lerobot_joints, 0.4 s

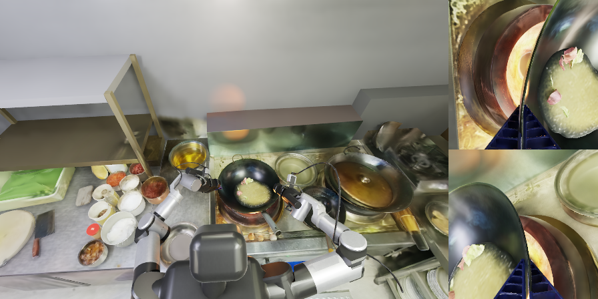R joints -47 -94 57 -104 -45 16 -6, 539 -375 209, 84 13 -52, -13 -90 -42, 5. L joints -74 30 -41 -61 77 63 48, 557 -35 180, 33 -57 -75, 1 -79 61, 4. Camera -92 -43 1227, 68 -2 -73, -6 -100 -2
{"right_j1.pos": -47.1, "right_j2.pos": -93.8, "right_j3.pos": 57.0, "right_j4.pos": -103.5, "right_j5.pos": -45.2, "right_j6.pos": 16.0, "right_j7.pos": -6.1, "right_grip.pos": 5, "left_j1.pos": -73.9, "left_j2.pos": 30.0, "left_j3.pos": -40.5, "left_j4.pos": -61.2, "left_j5.pos": 77.0, "left_j6.pos": 62.7, "left_j7.pos": 47.8, "left_grip.pos": 4}

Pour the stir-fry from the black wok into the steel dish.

{"right_j1.pos": -43.1, "right_j2.pos": -85.9, "right_j3.pos": 48.8, "right_j4.pos": -108.2, "right_j5.pos": -30.6, "right_j6.pos": 17.9, "right_j7.pos": -2.5, "right_grip.pos": 0, "left_j1.pos": -56.5, "left_j2.pos": 50.6, "left_j3.pos": -38.2, "left_j4.pos": -99.5, "left_j5.pos": 65.0, "left_j6.pos": 58.4, "left_j7.pos": 24.3, "left_grip.pos": 0}
